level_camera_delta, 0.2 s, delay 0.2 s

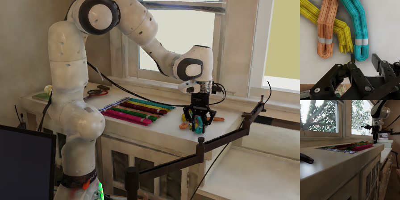R 207 494 1099, 1 100 -2, 88 -2 -48, 41. Camera 513, 0 32 95, 100 -1 0

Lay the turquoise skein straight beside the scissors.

R506503516502498501501
